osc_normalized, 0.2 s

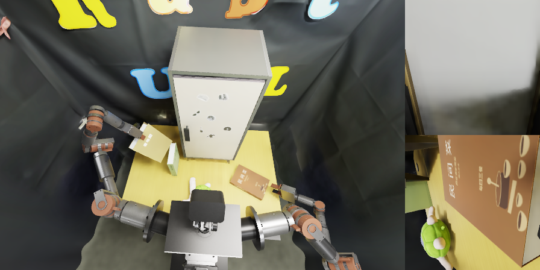R 260 -506 116, 44 76 -48, -25 -42 -87, 72. L 393 386 535, 12 -36 -92, -46 -85 27, 38. Camera -87 17 1396, 51 2 -86, 6 -100 2

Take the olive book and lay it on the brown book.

[0.000, 0.000, 0.000, 0.000, 0.000, 0.000, -0.99, -0.339, -0.041, 0.157, 0.043, -0.080, -0.071, 0.06]
